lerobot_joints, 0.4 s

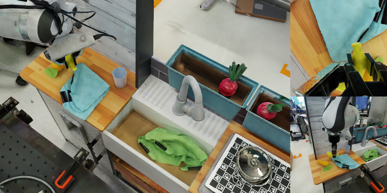R joints 11 51 6 -106 -11 156 -42, 583 183 74, 0 -1 -100, -92 39 0, 23. Camera 235 -401 876, 42 32 -85, 60 -80 0
{"j1.pos": 10.6, "j2.pos": 50.6, "j3.pos": 6.3, "j4.pos": -105.6, "j5.pos": -11.2, "j6.pos": 155.9, "j7.pos": -42.4, "grip.pos": 28}

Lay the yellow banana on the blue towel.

{"j1.pos": 0.3, "j2.pos": 48.8, "j3.pos": 10.3, "j4.pos": -110.9, "j5.pos": -19.7, "j6.pos": 158.5, "j7.pos": -64.7, "grip.pos": 1}
